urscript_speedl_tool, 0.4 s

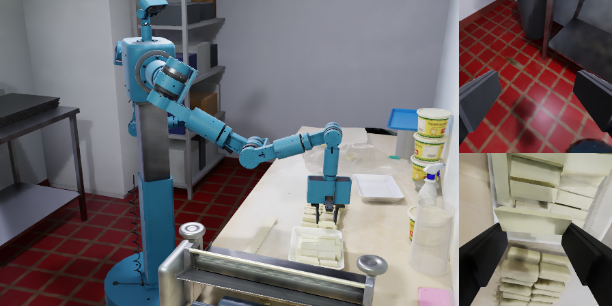R 333 790 1492, -1 100 1, -100 -1 6, 52. L -8 947 2659, 67 69 26, 34 1 -94, 72. Base. Head -46 49. Camera 876, 0 34 94, 100 0 0

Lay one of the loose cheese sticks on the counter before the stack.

speedl(in_tool([-0.001, -0.001, -0.020, 0.00, 0.00, 0.00]), a=5) # right
rq_move(79) # right
speedl(in_tool([0.000, 0.000, 0.000, 0.00, 0.00, 0.00]), a=5) # left
rq_move(0) # left
set_base([0.000, 0.000, 0.000])
set_head([0.00, 0.00])
